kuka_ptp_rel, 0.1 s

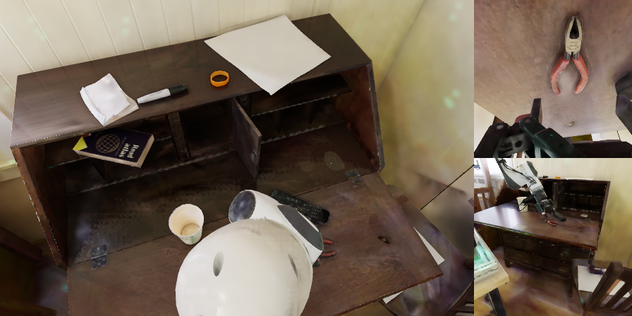R joints 55 19 -56 -143 -52 155 129, 489 -98 41, 16 -57 -80, 98 22 4, 78. Camera 197 69 837, 55 9 -83, 15 -99 0

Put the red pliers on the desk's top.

PTP_REL {A1 -0.36, A2 0.77, A3 0.22, A4 0.09, A5 0.14, A6 0.66, A7 0.11}
GRIP(77.4)
